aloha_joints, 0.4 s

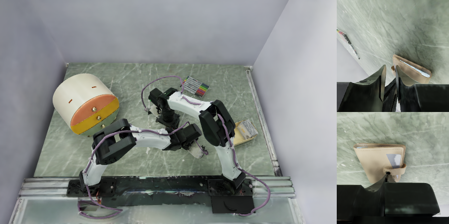R joints 43 124 95 -64 0 -17, 272 -60 34, -3 -3 -100, 86 -50 -1, 0. L joints -69 118 74 -11 -19 66, 258 -105 32, 49 -39 -78, -61 48 -63, 18. Camera -180 10 948, 52 -4 -85, -1 -100 4
[-1.197, 2.056, 1.284, -0.196, -0.324, 1.159, 0.21, 0.757, 2.160, 1.665, -1.119, 0.005, -0.290, 0.00]

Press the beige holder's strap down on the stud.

[-1.192, 2.068, 1.276, -0.221, -0.316, 1.148, 0.22, 0.731, 2.136, 1.751, -1.209, 0.008, -0.316, 0.00]
